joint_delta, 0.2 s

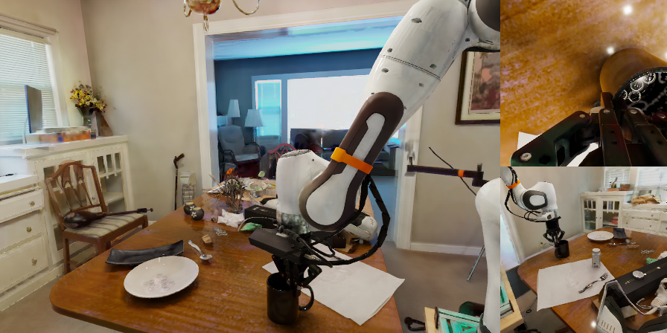R joints 12 -3 -16 -155 -6 153 106, 401 -27 85, -1 -1 -100, 97 -26 0, 7. Camera 210 561 519, 46 -87 -19, -88 -47 -1

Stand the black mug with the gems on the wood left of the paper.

R500498500498499500501532
